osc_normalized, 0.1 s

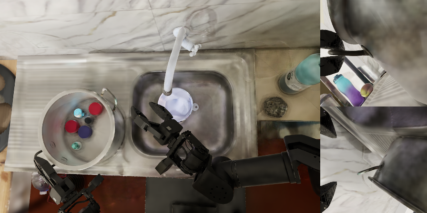R 411 183 277, 68 72 -17, -27 46 85, 89. L 212 537 284, 70 72 4, -51 54 -67, 9. Camera 297 6 1008, 14 15 -98, 2 -99 -14

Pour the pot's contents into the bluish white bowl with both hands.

[0.009, 0.114, 0.020, -0.047, -0.138, 0.016, -0.91, 0.000, 0.000, 0.000, 0.000, 0.000, 0.000, 1.00]
